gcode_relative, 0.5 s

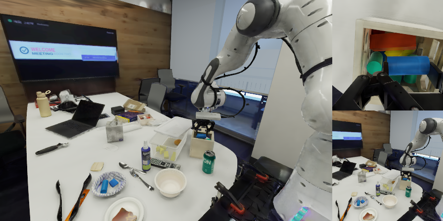R 524 -227 148, 0 1 -100, 74 68 1, 59. Camera 43 505 609, 71 -62 -34, -65 -76 3

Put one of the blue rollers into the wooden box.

G91 G1 X-1.3 Y1.8 Z-14.7 A-0.1 B-0.1 C0.1 S19.3
